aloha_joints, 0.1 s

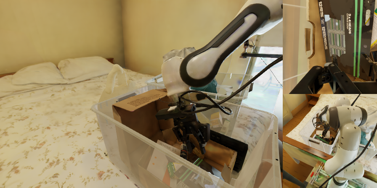R joints 21 22 18 -119 20 118 110, 330 374 57, -51 10 -86, 86 16 -49, 47. Camera 176 765 449, 69 -59 -41, -66 -75 -2
[0.375, 0.391, 0.310, -2.072, 0.350, 2.063, 1.915, 0.53]

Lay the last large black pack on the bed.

[0.347, 0.440, 0.314, -2.124, 0.395, 2.192, 1.800, 0.52]
